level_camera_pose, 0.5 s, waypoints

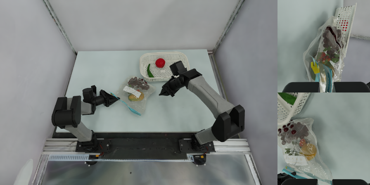R 100 773 431, -37 89 25, 62 44 -65, 0. L -164 882 462, 77 34 54, 21 -94 28, 0. Camera 955, -3 87 50, 100 3 0
R525693358463589525562544435000 L459720366577534554521406528000

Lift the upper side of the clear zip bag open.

L461721369577534554521407529000
